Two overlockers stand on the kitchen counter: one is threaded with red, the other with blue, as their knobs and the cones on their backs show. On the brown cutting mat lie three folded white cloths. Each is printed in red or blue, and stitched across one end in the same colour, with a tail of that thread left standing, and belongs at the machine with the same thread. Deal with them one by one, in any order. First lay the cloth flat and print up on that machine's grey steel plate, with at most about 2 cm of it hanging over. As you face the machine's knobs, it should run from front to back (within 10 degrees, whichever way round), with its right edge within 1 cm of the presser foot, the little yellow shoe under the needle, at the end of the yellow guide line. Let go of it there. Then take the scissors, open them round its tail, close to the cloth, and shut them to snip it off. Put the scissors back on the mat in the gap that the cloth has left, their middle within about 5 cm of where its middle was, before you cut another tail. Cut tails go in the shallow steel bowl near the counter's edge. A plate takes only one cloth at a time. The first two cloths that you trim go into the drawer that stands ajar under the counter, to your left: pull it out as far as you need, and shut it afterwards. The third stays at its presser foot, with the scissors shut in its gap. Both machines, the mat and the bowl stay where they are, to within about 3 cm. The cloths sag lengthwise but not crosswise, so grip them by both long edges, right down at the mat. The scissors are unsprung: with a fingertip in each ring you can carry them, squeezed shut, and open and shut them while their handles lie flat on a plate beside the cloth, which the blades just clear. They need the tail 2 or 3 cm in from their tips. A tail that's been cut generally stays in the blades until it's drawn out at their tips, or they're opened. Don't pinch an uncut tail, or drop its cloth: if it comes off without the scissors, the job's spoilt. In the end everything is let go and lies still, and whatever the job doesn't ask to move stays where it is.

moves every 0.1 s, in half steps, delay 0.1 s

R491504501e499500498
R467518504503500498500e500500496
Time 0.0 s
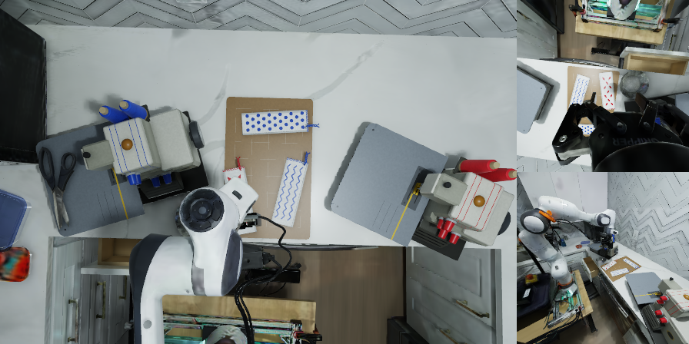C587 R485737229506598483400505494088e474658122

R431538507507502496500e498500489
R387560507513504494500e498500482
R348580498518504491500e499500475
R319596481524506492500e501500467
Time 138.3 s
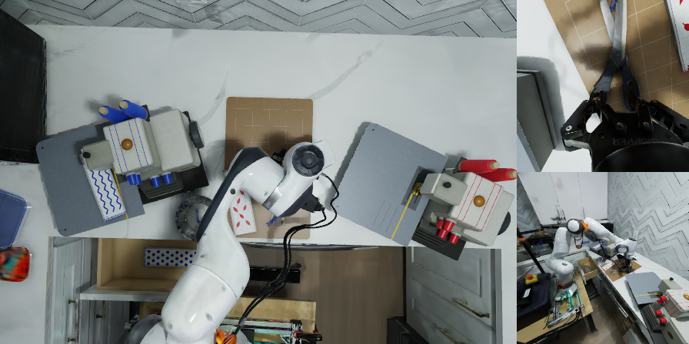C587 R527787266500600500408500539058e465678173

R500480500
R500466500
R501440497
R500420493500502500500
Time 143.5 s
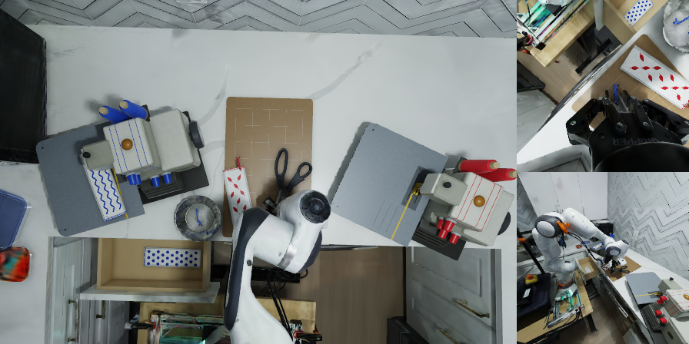C587 R513783227481597483432500574036e487661140

R501496502
R501496502
hold
hold
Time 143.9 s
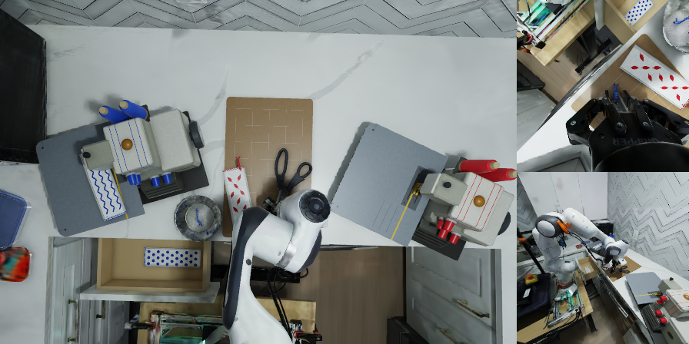C587 R514783227481597483432500573036e486661140

hold
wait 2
R499498498500500500464
R499498498500500500464
R499498498500500500467
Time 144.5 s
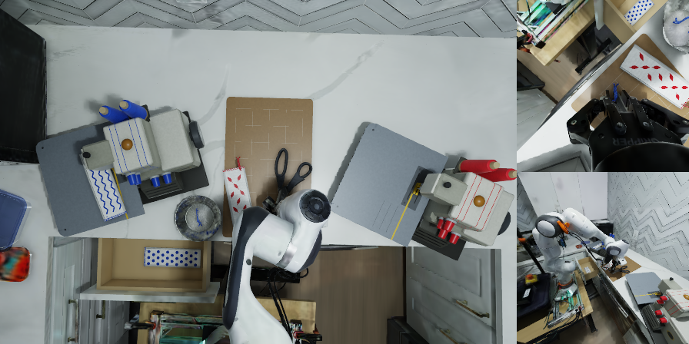C587 R514782227481597483432500573028e486661140

R499498498500500500477
R499496498500500500488
R499496498500500500494
R499496498500500500494
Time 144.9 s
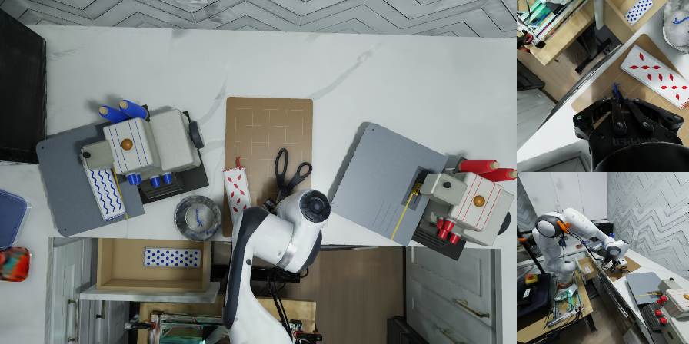C587 R514782227481597483432500573006e487661140

R499496498500500500494
R497490483
R492484468
R488462470
R484442477501504506494
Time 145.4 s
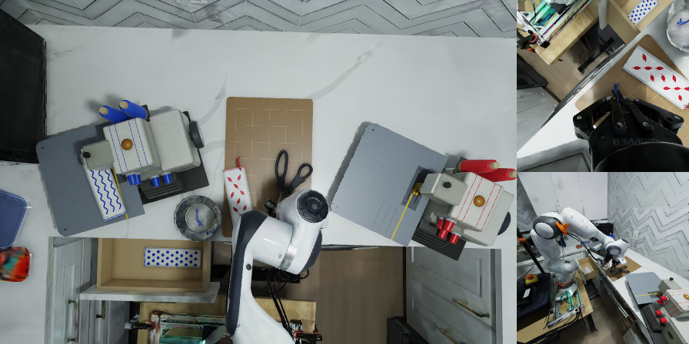C587 R515781225484597481431503572006e490661137

R480410491504500507494
R479388501505496504494
R460394508504484500494
R444410511505474497494
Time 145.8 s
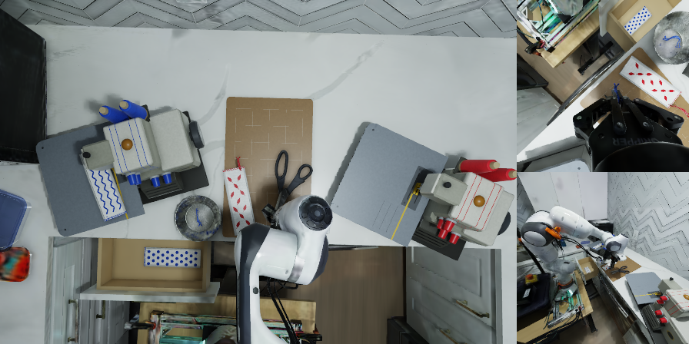C587 R513769224482597482429500571006e499662126

R412448510507456493494
R388478509510440489494
R360500507514424489494
R342514504515412491494
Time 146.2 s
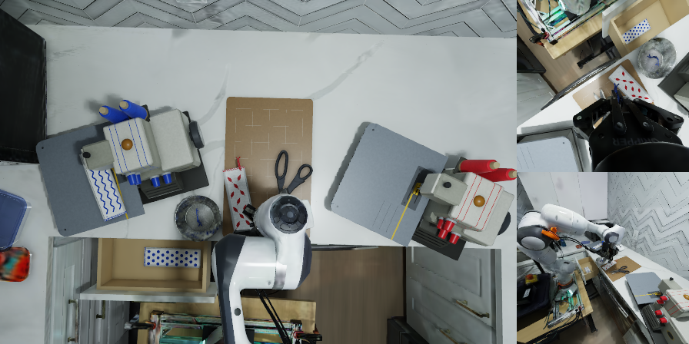C587 R501758227489598484416499554006e502663121

R335518508520406495494
R335520511522406498494
R350526508522412501494
R363532507518418503494
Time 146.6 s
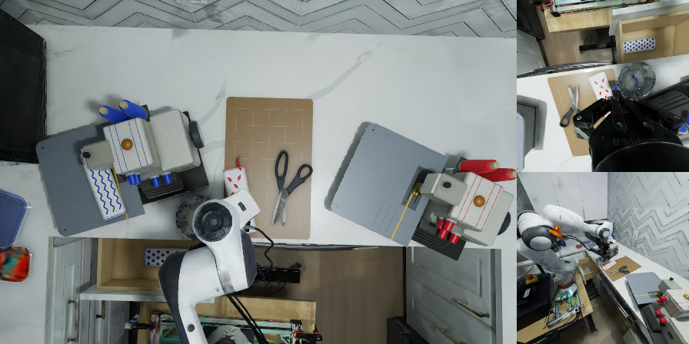C587 R477758229500600491401501513006e503663121

R392558504514432503494
R412582503512444504494
R443602500508462502494e487496536
R467612499504474502494
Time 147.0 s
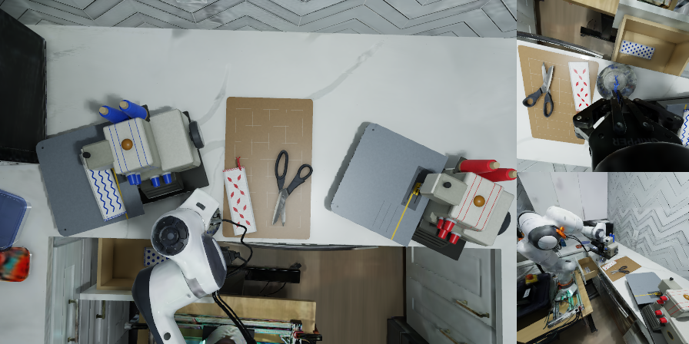C587 R461763230500600499402500482006e504664123

R484598501501484502494
R492580503500490500494
R496552505500492500494
R496536505502494499494
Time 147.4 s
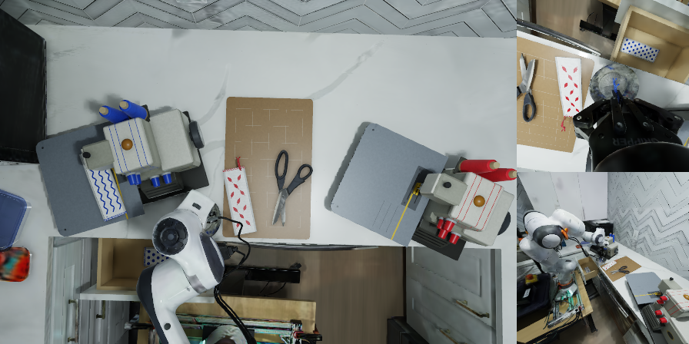C587 R459774229499600500403499476006e503663127

R495526503500494500494
R495524503500494500494
R496522500500494500494
R496522500
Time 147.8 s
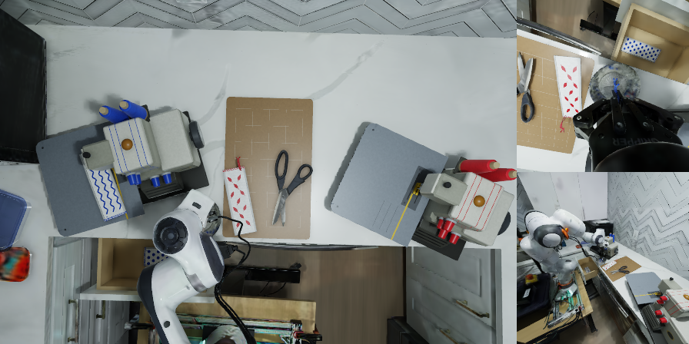C587 R459775230500600500403500475006e502663127

R496520500
R496516500
R498508501
hold
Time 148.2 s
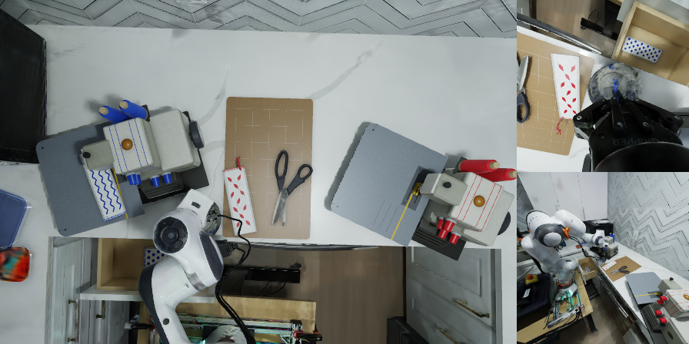C587 R458778230500600500404500473006e501663129

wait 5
R497496499
R497496499
R497496499
hold
hold
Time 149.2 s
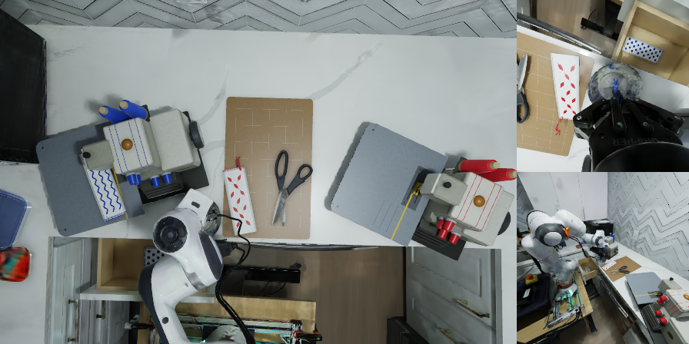C587 R458778230500600500404500473006e500663129

hold
hold
hold
hold
R502500499500500500540
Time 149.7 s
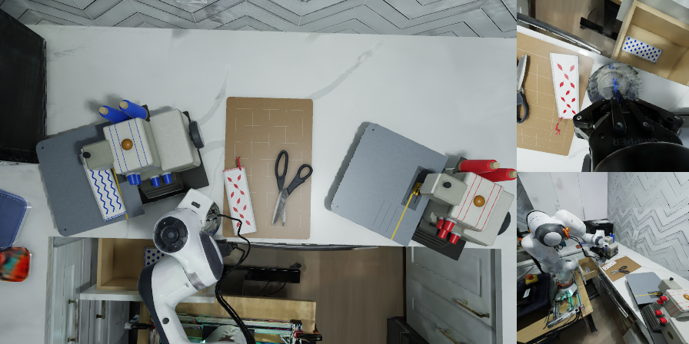C587 R458778230499600500404499473006e500663129

R502500499500500500540
R502500499500500500540
R502498499500500500540
R502478499500500500540
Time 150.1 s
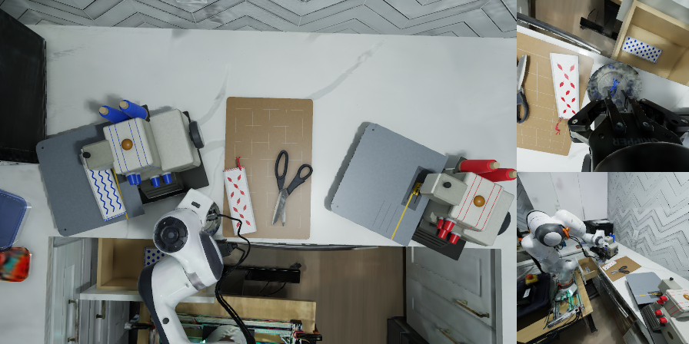C587 R458778230499600500404499473032e501663129

R502456499499500498540
R492420498499500498538
R482394497499500498529
R450388498499498498519
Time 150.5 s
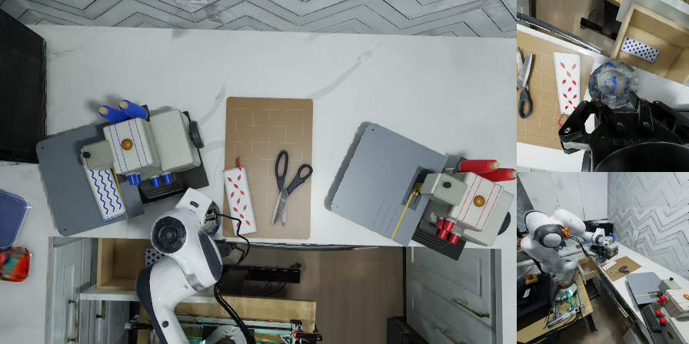C587 R457772230499600500404499472069e502663127

R423396501499500498510
R386416502498500497500
R358434506499500494500
R341448514497498492500
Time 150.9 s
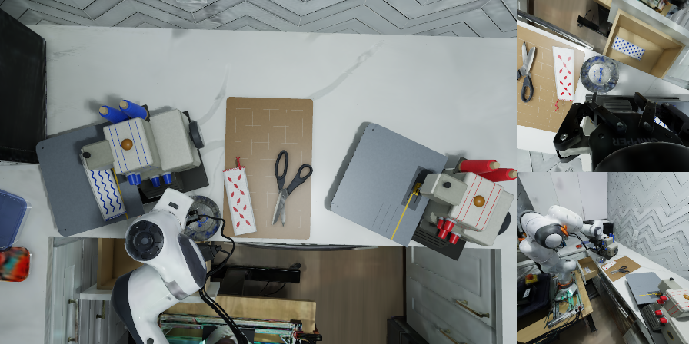C587 R445756231496600501405496469084e502663126

R338456523498500489500
R340460538497500488500
R344462552499500487500
R357468565499500487500
